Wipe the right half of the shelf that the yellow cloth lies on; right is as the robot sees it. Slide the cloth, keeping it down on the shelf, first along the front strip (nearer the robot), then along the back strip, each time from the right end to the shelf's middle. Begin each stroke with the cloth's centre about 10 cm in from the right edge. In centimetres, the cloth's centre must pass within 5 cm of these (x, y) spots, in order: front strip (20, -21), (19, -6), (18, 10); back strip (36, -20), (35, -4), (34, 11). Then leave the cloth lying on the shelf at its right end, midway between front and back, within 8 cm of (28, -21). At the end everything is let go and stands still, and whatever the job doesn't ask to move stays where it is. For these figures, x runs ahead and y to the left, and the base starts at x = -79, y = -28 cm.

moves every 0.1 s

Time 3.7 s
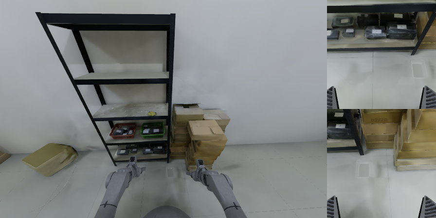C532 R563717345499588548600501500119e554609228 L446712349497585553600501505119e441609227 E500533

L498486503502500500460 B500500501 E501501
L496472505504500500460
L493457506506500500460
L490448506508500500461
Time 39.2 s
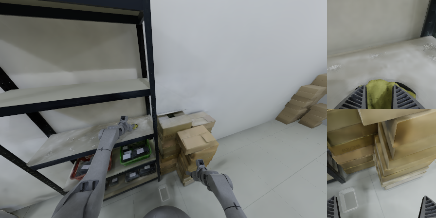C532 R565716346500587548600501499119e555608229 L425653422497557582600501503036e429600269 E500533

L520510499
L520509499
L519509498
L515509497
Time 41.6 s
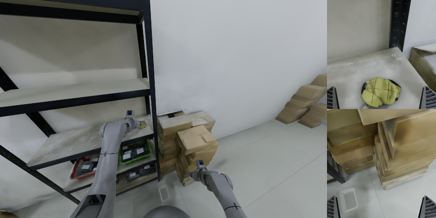C532 R561717347500587548600501499119e552609231 L443631408498557582600500503118e436606263 E500533

L500504498
L500503498
L500502499
hold
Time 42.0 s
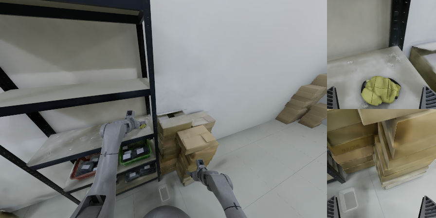C532 R561717347500587548600501499119e552609231 L443632408498558582600500503118e436606263 E500533

hold
hold
hold
hold
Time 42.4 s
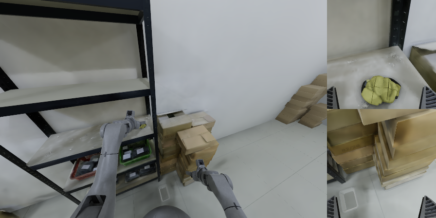C532 R561717347500587548600501499119e552609231 L443632407498558582600500503118e436606263 E500533

hold
hold
hold
hold
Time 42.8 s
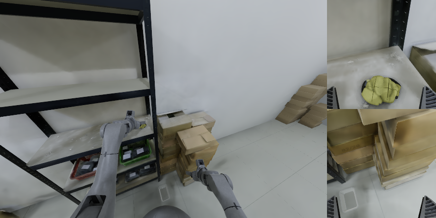C532 R561717347500587548600501499119e552609231 L443632407498558582600500503118e436606263 E500533

hold
hold
hold
hold
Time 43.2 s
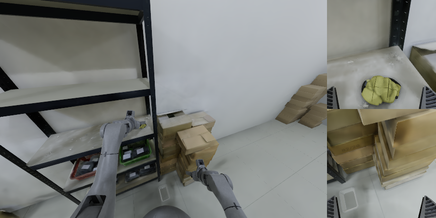C532 R561717347500587548600501499119e552609231 L443632407498558582600500503118e436606263 E500533

done
